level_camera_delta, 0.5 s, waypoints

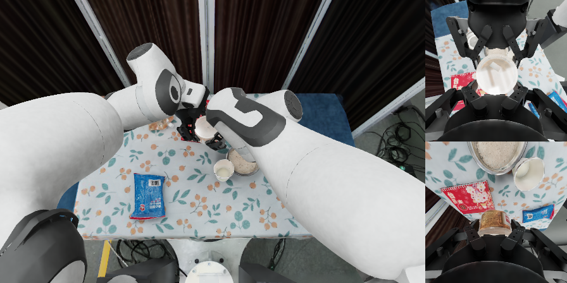R 5 702 333, -54 82 18, -32 0 -95, 76. L -32 700 349, 40 91 -14, -32 0 -95, 85. Camera 878, 1 92 39, 100 -1 0

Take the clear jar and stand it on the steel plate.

R621533507500522501460 L457447514500500500501
